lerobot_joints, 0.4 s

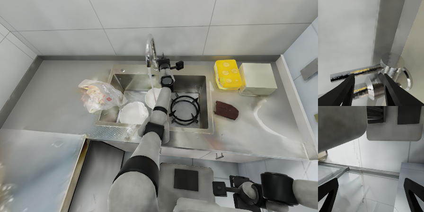R joints -89 65 -125 -147 40 56 -21, 46 -138 281, -36 6 -93, 93 -7 -37, 89. L joints -31 -3 -6 -53 -77 18 -12, 738 201 294, 92 18 -36, -35 -8 -93, 39. Camera 120 101 933, 43 14 -89, 10 -99 -10
{"right_j1.pos": -89.1, "right_j2.pos": 65.1, "right_j3.pos": -125.1, "right_j4.pos": -147.3, "right_j5.pos": 40.3, "right_j6.pos": 55.6, "right_j7.pos": -20.9, "right_grip.pos": 99, "left_j1.pos": -30.6, "left_j2.pos": -3.2, "left_j3.pos": -5.8, "left_j4.pos": -52.6, "left_j5.pos": -76.8, "left_j6.pos": 18.2, "left_j7.pos": -11.6, "left_grip.pos": 43}

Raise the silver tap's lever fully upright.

{"right_j1.pos": -89.1, "right_j2.pos": 65.1, "right_j3.pos": -125.1, "right_j4.pos": -147.3, "right_j5.pos": 40.3, "right_j6.pos": 55.6, "right_j7.pos": -20.9, "right_grip.pos": 99, "left_j1.pos": -27.4, "left_j2.pos": -0.2, "left_j3.pos": -9.0, "left_j4.pos": -60.3, "left_j5.pos": -75.4, "left_j6.pos": 20.1, "left_j7.pos": -14.0, "left_grip.pos": 65}
